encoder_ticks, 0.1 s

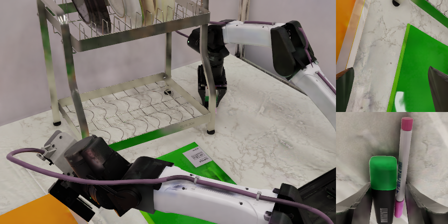R joints 7 149 135 -65 9 43, 515 -234 16, 20 -10 -97, -59 -81 -4, 36. L joints 33 28 27 -32 35 -15, 217 319 170, 89 -11 -44, 15 -84 53, 84. Camera -481 626 826, 69 -48 -54, -57 -82 0
2127,3743,3585,1304,2152,2543,36,2421,2362,2353,1688,2445,1873,84

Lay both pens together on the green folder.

2124,3738,3604,1277,2146,2540,0,2421,2362,2353,1688,2445,1873,84
